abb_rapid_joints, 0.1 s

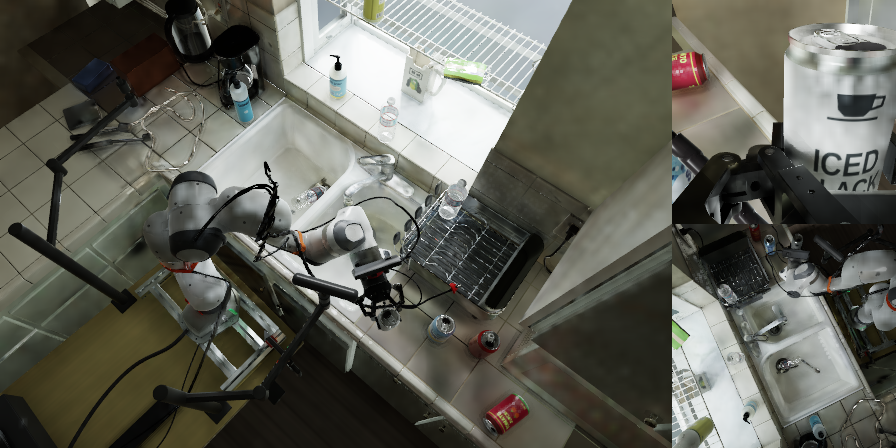R joints -15 0 -25 -132 -85 113 -45, 280 -511 156, -43 -84 -33, -87 48 -8, 58. Camera -45 -611 1376, 33 31 -89, 68 -73 0
MoveAbsJ [-15.4,0.5,-24.5,-132.4,-84.6,112.6,-44.9], vmax, fine, tool0;
g_MoveTo 58.4;

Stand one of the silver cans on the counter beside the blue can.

MoveAbsJ [-16.2,11.1,-24.6,-128.9,-89.9,110.9,-41.0], vmax, fine, tool0;
g_MoveTo 57.9;
